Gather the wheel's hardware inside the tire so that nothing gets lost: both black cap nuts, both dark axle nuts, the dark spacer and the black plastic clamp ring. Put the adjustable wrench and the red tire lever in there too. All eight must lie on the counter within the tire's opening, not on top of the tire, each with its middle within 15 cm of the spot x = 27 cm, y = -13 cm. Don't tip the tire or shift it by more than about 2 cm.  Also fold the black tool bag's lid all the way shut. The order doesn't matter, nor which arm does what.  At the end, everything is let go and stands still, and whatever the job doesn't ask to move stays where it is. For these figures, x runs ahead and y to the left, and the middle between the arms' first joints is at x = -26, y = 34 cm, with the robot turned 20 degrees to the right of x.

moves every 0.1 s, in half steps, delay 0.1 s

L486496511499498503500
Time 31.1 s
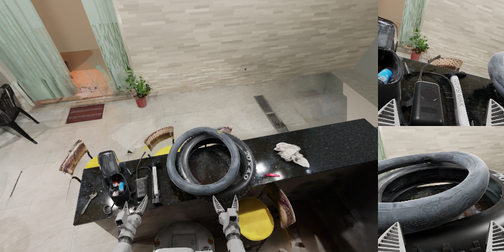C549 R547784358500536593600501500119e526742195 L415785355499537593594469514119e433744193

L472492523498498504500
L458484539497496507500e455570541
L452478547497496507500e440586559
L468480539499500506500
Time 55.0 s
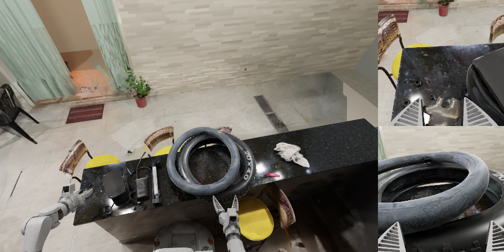C549 R547784358500536593600501500119e526742195 L335785367492576565599500513053e357716233

hold
L503496505
L503494505
L502496503
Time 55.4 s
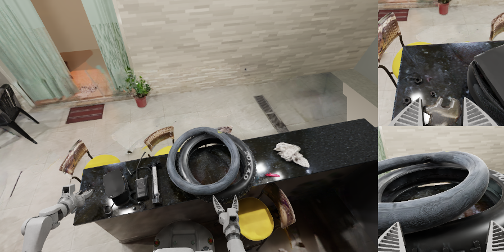C549 R547784358500536593600501500119e526742195 L336785367492576565599500513053e357715233

hold
hold
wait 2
L520496502504504500490
L540494503510508501490
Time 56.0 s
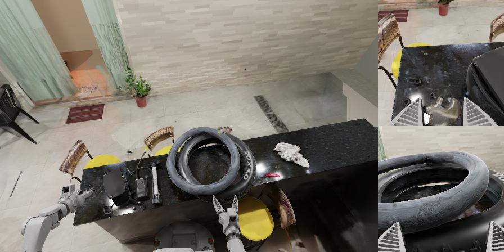C549 R547784358500536593600501500119e526742195 L337784368493575566599499511053e358716231

L556492502514512503490
L566492503515514502490e517506456
L556494502513512501490e515500464
L554496503513512501490
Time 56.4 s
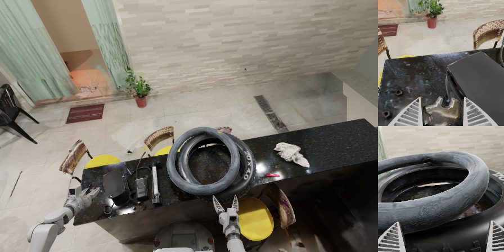C549 R547784358500536593600501500119e526742195 L351781369500567575600499501053e361718224

L564492507514514500490
L569490508516516499490
L567488509513516501490
L569488511509518504490
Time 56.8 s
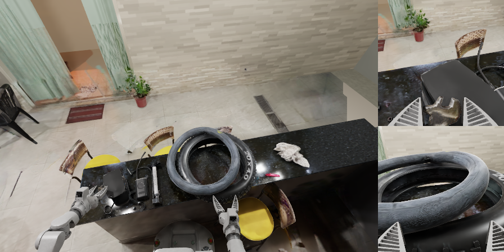C549 R547784358500536593600501500119e526742195 L365779372508559580599500490053e363719221

L569488515505520504490
L569488515500522504490
L571488519495524508490
L569488520494524509490
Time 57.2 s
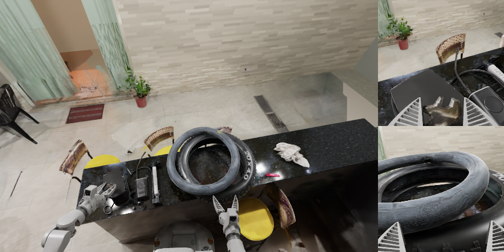C549 R547784358500536593600501500119e526742195 L377776374517559579597502477053e361718224

L571488519494524509490
L571486521494524506490
L571488521494524506490
L567486524494524509490
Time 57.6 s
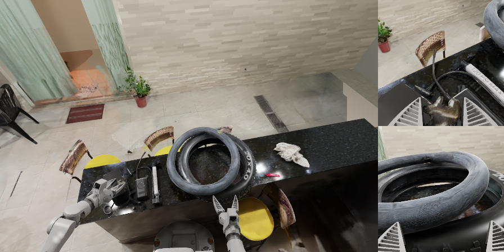C549 R547784358500536593600501500119e526742195 L391774378527563573592505461053e357713234

L568486525494524509490
L568484525493524507490
L568486525493524507490
L568486525494524509490e494470577
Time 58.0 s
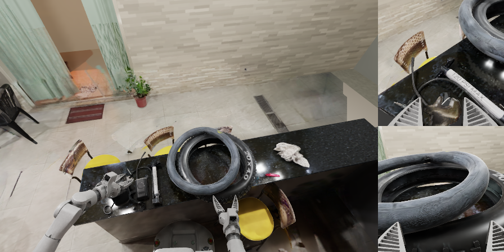C549 R547784358500536593600501500119e526742195 L406771384537568564583507445053e354705249

L567488524495524508490e501470575
L563478529495524508490
L564480530495524508490
L566482529495524508490
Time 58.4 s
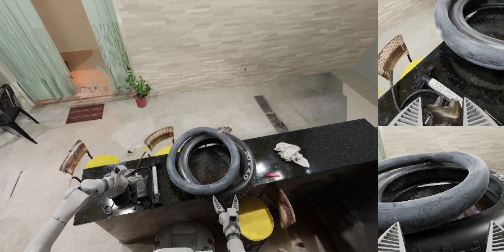C549 R547784358500536593600501500119e526742195 L419769388543572554573507432053e354700262

L569484527495524508490
L573454544498526508490e498524613
L589432557502532511490e500546645
L606424565501540513490e508550677
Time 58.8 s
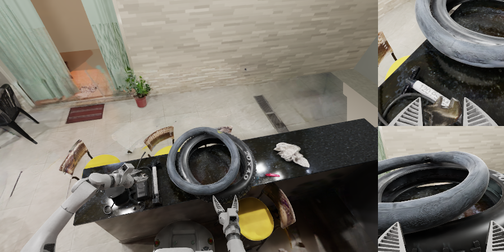C549 R547784358500536593600501500119e526742195 L423773388546575548569504427053e355703272

L606422563502538511490e511536666
L606416558505536511490e513518651
L624410561503542512490e524502672
L605414554506536513490e524488646
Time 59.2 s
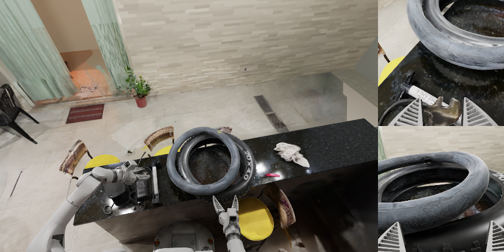C549 R547784358500536593600501500119e526742195 L430772391549576542562503422053e355707282

L607414553504536514490e533474649
L604416555504536514490e544460647
L601422554503534512490e554450637
L591428554504530510490e556444614
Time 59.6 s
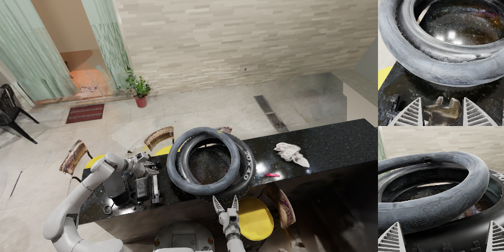C549 R547784358500536593600501500119e526742195 L449765398551582527541504409053e362704306

L578440548503526508490
L572458539502526506490
L574468534499526506490
L573478529499526506490
